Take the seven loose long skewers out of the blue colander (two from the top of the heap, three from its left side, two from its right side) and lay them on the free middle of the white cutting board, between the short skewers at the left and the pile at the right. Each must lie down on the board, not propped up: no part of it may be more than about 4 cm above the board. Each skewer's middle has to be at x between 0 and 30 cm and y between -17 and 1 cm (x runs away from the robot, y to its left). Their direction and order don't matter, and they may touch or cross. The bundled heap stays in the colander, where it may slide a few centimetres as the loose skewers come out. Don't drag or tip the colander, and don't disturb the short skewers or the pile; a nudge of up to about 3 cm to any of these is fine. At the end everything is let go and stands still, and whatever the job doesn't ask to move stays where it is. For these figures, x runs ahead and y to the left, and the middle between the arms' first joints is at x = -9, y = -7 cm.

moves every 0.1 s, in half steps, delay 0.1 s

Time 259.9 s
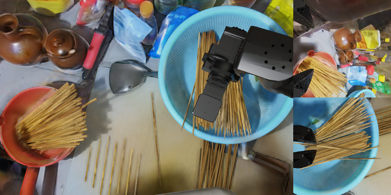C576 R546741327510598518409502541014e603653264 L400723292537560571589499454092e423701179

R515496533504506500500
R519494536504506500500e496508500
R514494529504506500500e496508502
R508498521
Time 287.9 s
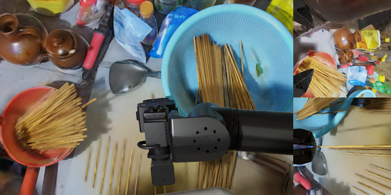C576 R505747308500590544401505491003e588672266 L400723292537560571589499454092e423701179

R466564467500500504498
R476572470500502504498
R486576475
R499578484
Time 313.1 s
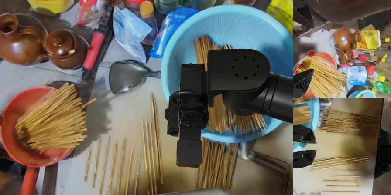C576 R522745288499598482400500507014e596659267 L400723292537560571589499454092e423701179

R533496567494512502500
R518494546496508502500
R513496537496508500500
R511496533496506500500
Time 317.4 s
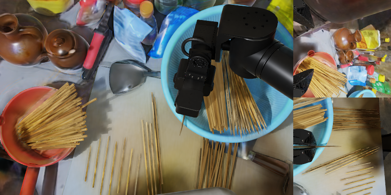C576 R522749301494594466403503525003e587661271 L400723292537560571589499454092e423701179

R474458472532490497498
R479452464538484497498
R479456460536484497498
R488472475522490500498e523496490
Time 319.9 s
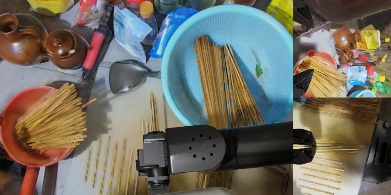C576 R506760267501600501400501493003e588671267 L400723292537560571589499454092e423701179

R507554464
R509550469
R506538474
R505530486
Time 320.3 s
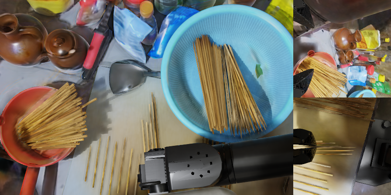C576 R507770261501600500400501492003e588676264 L400723292537560571589499454092e423701179

R502528494
R502518498502500500515
R502508496500498500515
R500502496500500500512
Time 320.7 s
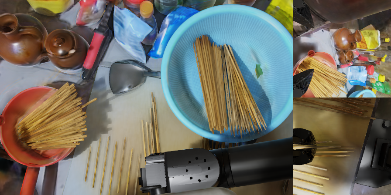C576 R507773261501600501400501492011e587677263 L400723292537560571589499454092e423701179

R500500498500500500505
hold
hold
hold
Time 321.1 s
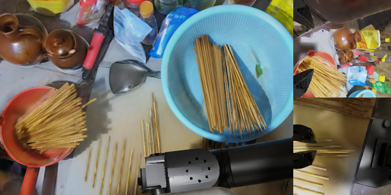C576 R507773261501600501400501492016e587677263 L400723292537560571589499454092e423701179

hold
R500482498
R500462498
R500468504
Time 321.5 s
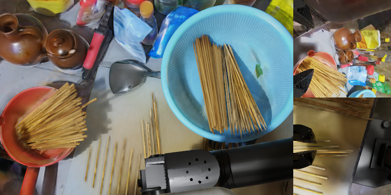C576 R507771260501600500400501491016e588677263 L400723292537560571589499454092e423701179

R499486510
R502496506
R502496506
R502498506
R500498506
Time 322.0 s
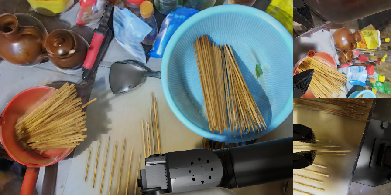C576 R507768260501600501400501491016e588676264 L400723292537560571589499454092e423701179

hold
R503464518500500500513
R505430533500500500513
R500410548502500502522
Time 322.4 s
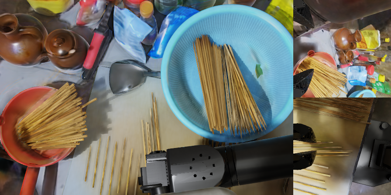C576 R508764262501600500400501492022e589674265 L400723292537560571589499454092e423701179

R500412546502500502516
R502412544502500500522
R502410544502500500516
R500410544502500502522
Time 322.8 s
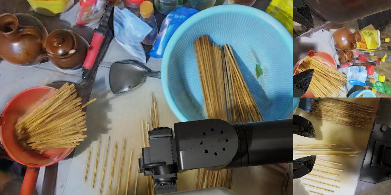C576 R509744271501600499400501492049e592663268 L400723292537560571589499454092e423701179

R502410546502500502516
R502446528502500500510
R499482514
hold
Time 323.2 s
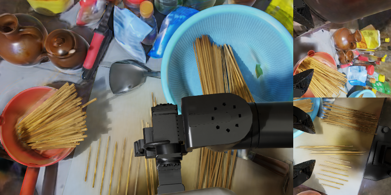C576 R509733277501600501400501492064e593657270 L400723292537560571589499454092e423701179

hold
hold
hold
hold
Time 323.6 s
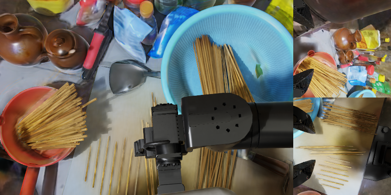C576 R509733277501600501400501492064e593657270 L400723292537560571589499454092e423701179

hold
hold
hold
hold
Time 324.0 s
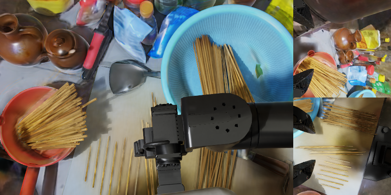C576 R509733277501600501400501492064e593657270 L400723292537560571589499454092e423701179

hold
hold
hold
hold
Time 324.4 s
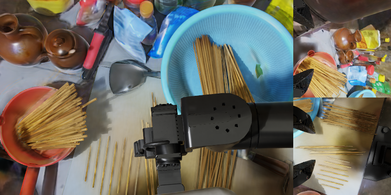C576 R509733277501600500400501492064e593657270 L400723292537560571589499454092e423701179

done
